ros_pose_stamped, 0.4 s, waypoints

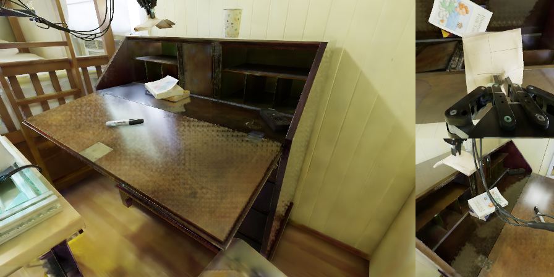R 711 119 341, 31 2 -95, 4 100 3, 14. Camera -9 -693 285, 72 50 -47, 57 -82 1
pose: {position: {x: 0.7113, y: 0.1189, z: 0.3406}, orientation: {x: 0.022, y: 0.988, z: 0.013, w: 0.155}}
gripper: {position: 0.0141}

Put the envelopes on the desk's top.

pose: {position: {x: 0.8317, y: 0.1108, z: 0.3289}, orientation: {x: 0.000, y: 0.973, z: 0.001, w: 0.229}}
gripper: {position: 0.0005}
